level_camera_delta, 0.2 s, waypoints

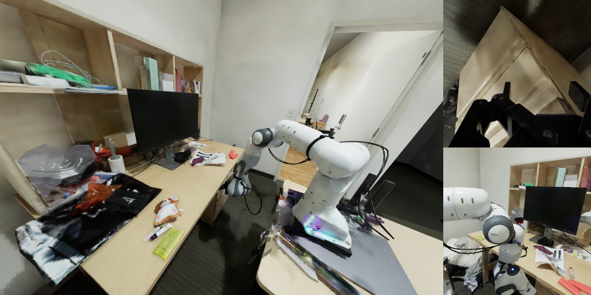R 98 804 838, -35 89 31, -93 -28 -26, 80. Camera 554, 5 42 91, 99 -12 0

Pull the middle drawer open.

R492514503500500500499
